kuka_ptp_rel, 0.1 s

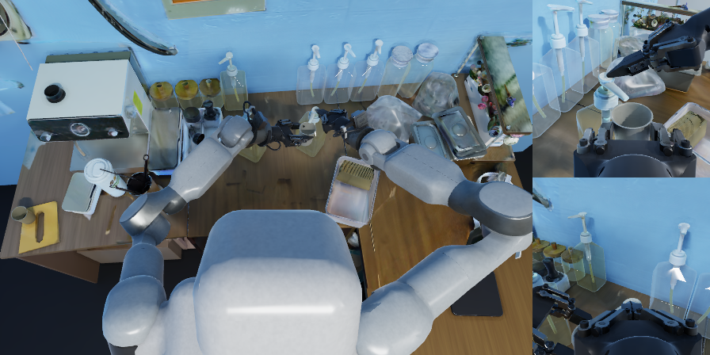R joints 32 33 -92 90 92 -1 0, 684 -172 243, 72 48 -50, 56 -83 0, 0. L joints 10 -75 27 -65 -35 30 30, 632 -144 192, 34 -80 -50, -89 -45 10, 51. Camera -15 -36 1276, 40 2 -91, 1 -100 -2

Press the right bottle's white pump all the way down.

R: PTP_REL {A1 1.16, A2 -0.23, A3 0.54, A4 0.39, A5 0.41, A6 -0.99, A7 -0.01}
L: GRIP(8.9)
